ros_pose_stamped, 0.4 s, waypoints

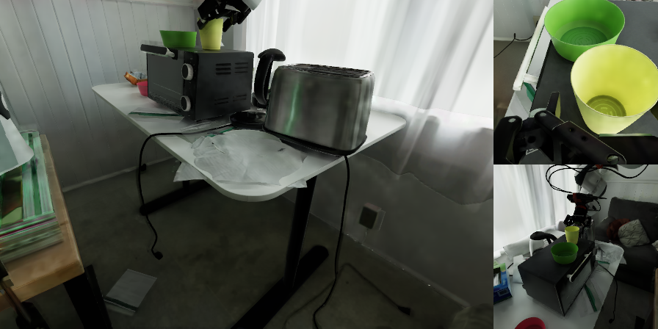R 549 44 264, -16 80 -58, 99 17 -4, 88. Camera 114 -646 258, 57 66 -48, 77 -64 3
pose: {position: {x: 0.5493, y: 0.0442, z: 0.2640}, orientation: {x: -0.581, y: -0.671, z: -0.283, w: 0.363}}
gripper: {position: 0.0877}

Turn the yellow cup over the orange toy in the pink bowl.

pose: {position: {x: 0.5545, y: 0.0555, z: 0.2587}, orientation: {x: -0.576, y: -0.674, z: -0.300, w: 0.353}}
gripper: {position: 0.0880}
